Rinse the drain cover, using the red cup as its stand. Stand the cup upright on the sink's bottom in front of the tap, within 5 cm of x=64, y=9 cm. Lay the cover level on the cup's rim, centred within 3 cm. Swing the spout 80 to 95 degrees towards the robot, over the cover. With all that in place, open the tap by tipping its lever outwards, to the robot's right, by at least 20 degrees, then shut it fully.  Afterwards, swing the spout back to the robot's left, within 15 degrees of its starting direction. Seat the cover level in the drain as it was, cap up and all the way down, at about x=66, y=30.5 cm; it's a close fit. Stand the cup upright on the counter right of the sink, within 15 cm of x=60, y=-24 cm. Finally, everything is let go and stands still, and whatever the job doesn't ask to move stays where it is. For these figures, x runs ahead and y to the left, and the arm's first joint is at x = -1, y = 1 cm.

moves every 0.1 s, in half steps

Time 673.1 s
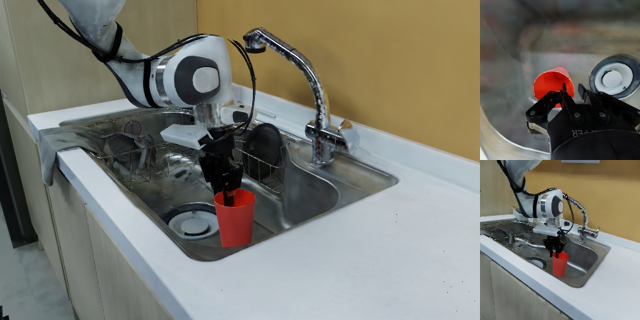C524 R493614454510599487440516579035e420486387

hold
R496474502
R493450505
R481424524501500503508
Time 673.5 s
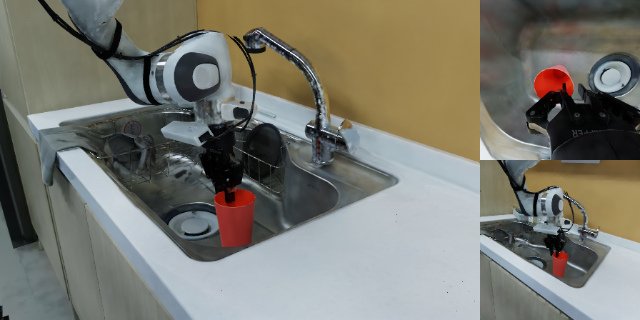C524 R494611455511599489440515579035e420485386

R467406541501500505508
R451426560504500509526
R441454572506500510519
R438484578506500513517
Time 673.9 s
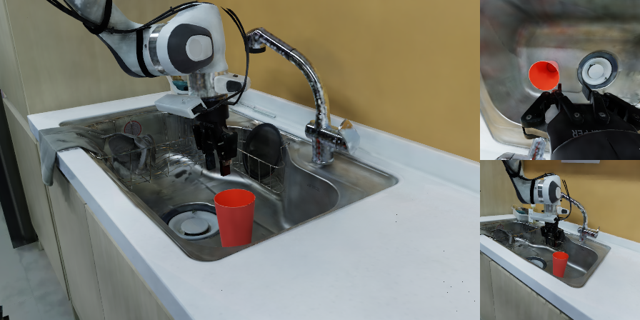C524 R489600465509599493439511579058e417482385

R453502556503502511508
R459518557503502511522
R463528564503502511523
R459536578505502512520
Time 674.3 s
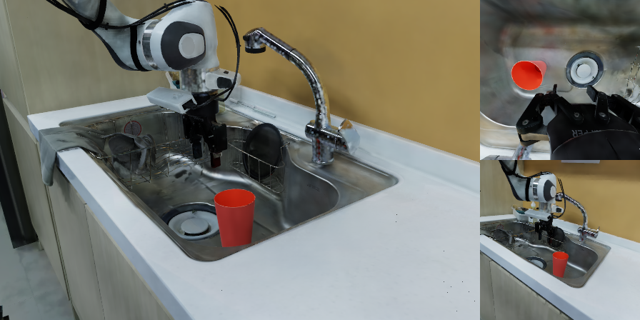C524 R482600474505600498439505579078e416483387

R468534562502502508511
R471550557500502507505
R471566553500502507500
R469580556500502507500
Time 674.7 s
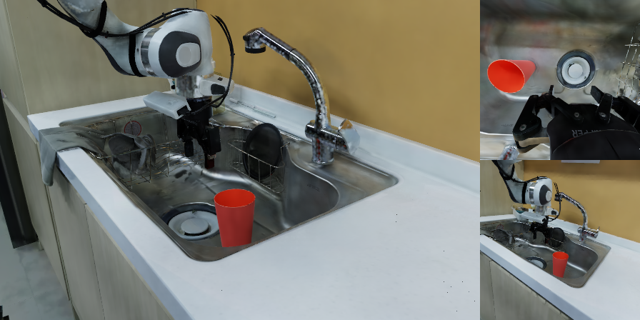C524 R478604481502600500439502579087e417488390

R478568545
R486578540
R489586538
R489598535
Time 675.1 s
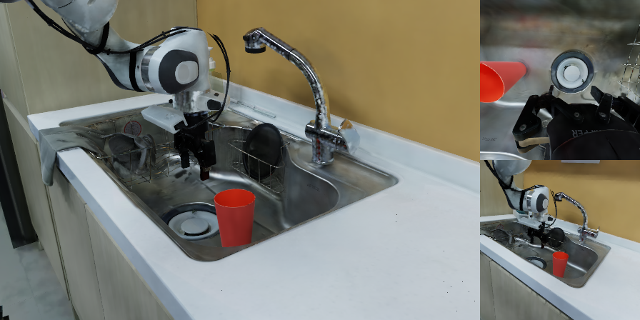C524 R474615486500600499439501579087e418496395

R492582530
R492588530
R492590530
R492598530
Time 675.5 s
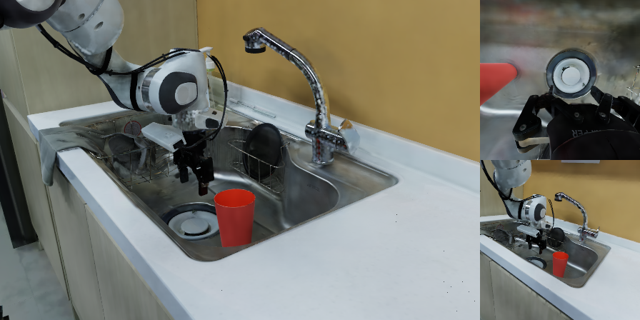C524 R472627488500600499439501579087e419504399

R494582526
R496588523
R498590520
R499588518
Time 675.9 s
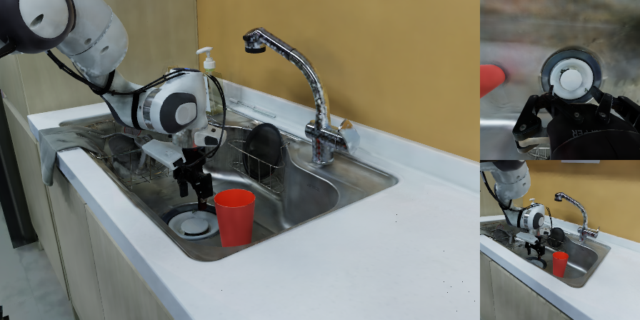C524 R472637489500600499439501579087e419511401

R500586516
R501578514
R501562514
R501552514
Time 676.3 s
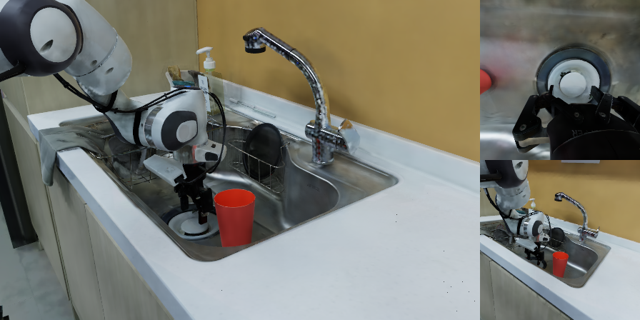C524 R471648489500600499439501579087e420519403

R501544514
R500540512
R501534510
R499534509
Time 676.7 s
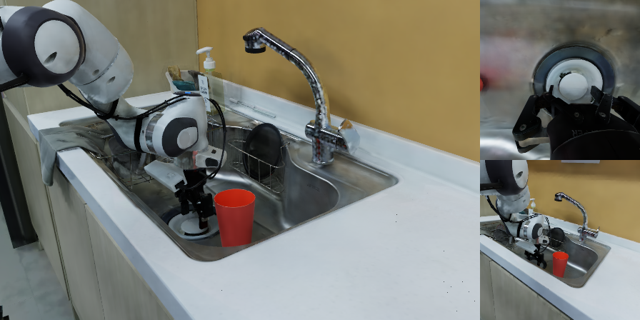C524 R471651490501600499439501579087e420523403

R499534509
R500534507
R500536507
R500532507
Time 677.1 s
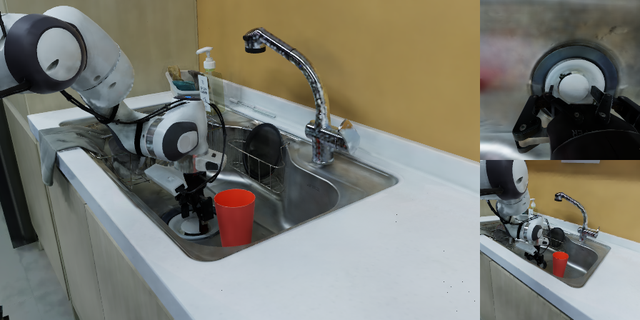C524 R471654490501600499439501579087e420525404

R500526507
R500520507
R501518505
R500516504
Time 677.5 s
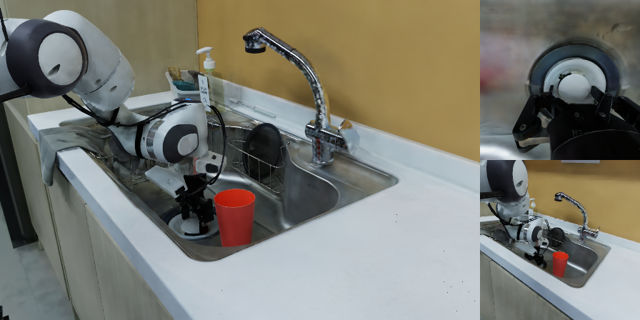C524 R471655491501600499439501579087e420527404

R501514503
R499512502
R500508500
R499506497
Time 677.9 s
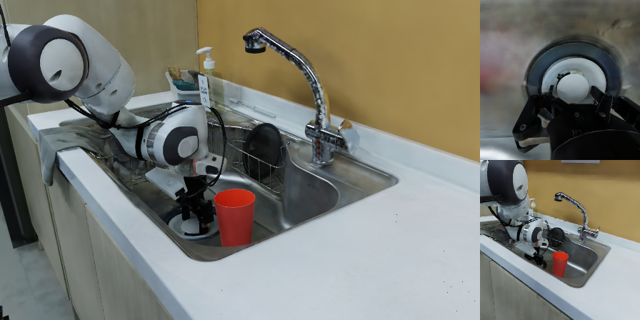C524 R471656492500600500440500580087e421529404

R500504496
R501504494
R500504493
R500502493
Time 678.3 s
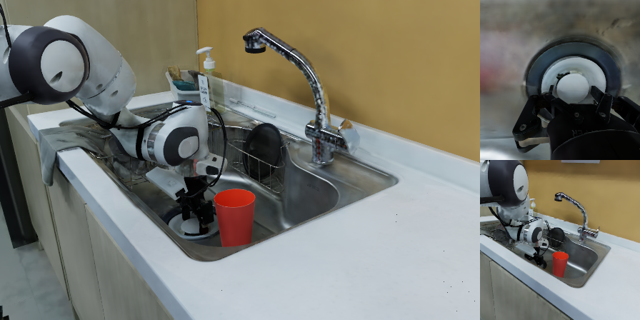C524 R471656492500600500440500580087e421529404

R500504493
R500502493
R500502493
R500502493
R500502493
R499502497500498500460
R500502500500498500460
R500502500500498500460
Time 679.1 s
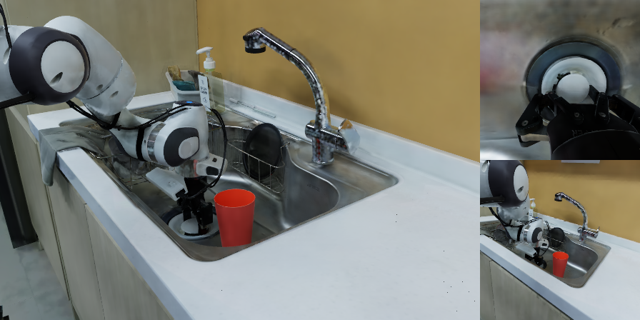C524 R471657492500600500440500580074e421529404

R499500502500498500460
R500500500498498499460
R500500500498498499460
R500476500498498499460
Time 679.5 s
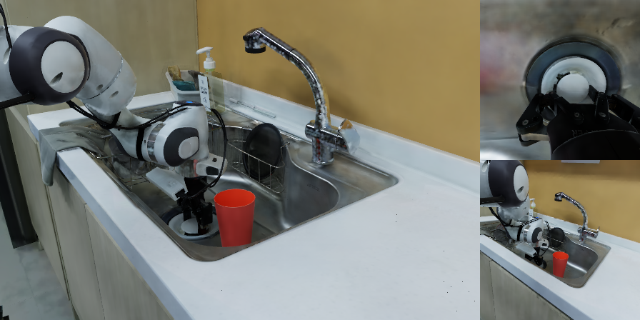C524 R471656492500600500440499580073e421529403

R500454500
R501424498498502499490
R503396495498504499490
R508358486498516499490
R512328479498526499490
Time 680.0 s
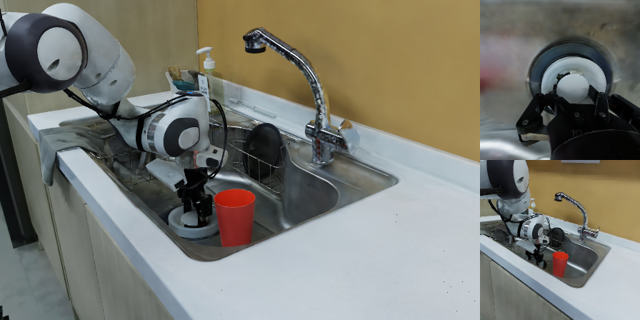C524 R472648493500600501443499582073e421523403

R511354477498522499490
R501348466497526501490
R491346460496530502490
R491336453496536502490
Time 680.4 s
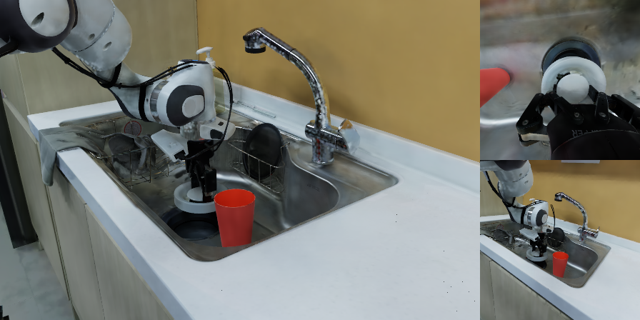C524 R477629491501600502454499589073e420509400

R493322449496540502490
R486360457496530502490
R493368440496532502490
R502376425496536500490
